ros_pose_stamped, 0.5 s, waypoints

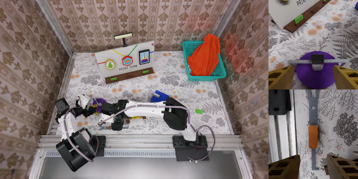R 92 135 74, -5 24 -97, 100 1 -5, 37. L 219 289 105, 67 -55 -50, -64 -76 -3, 54. Camera -165 4 949, 49 2 -87, 0 -100 -3
right_pose: {position: {x: 0.0925, y: 0.1354, z: 0.0741}, orientation: {x: -0.700, y: -0.703, z: -0.069, w: 0.104}}
right_gripper: {position: 0.0372}
left_pose: {position: {x: 0.2190, y: 0.2893, z: 0.1053}, orientation: {x: 0.809, y: -0.305, z: 0.476, w: 0.158}}
left_gripper: {position: 0.0542}

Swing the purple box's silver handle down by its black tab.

right_pose: {position: {x: 0.0925, y: 0.1356, z: 0.0741}, orientation: {x: -0.700, y: -0.703, z: -0.070, w: 0.104}}
right_gripper: {position: 0.0384}
left_pose: {position: {x: 0.2154, y: 0.2864, z: 0.1015}, orientation: {x: 0.816, y: -0.296, z: 0.466, w: 0.171}}
left_gripper: {position: 0.0545}
